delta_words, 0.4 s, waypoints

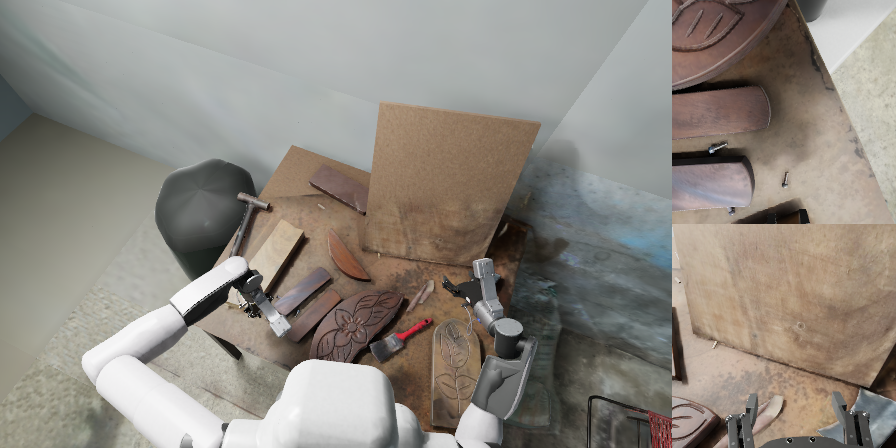R 379 1068 426, -16 58 80, 98 0 19, 70. L -199 1181 358, 4 100 -4, -75 0 -66, 22. Camera 1260, 2 87 49, 100 -2 0

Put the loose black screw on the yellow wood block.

L right 5 down 8 near 7 tipaway 2 cw 7 tipleft 2 close 1
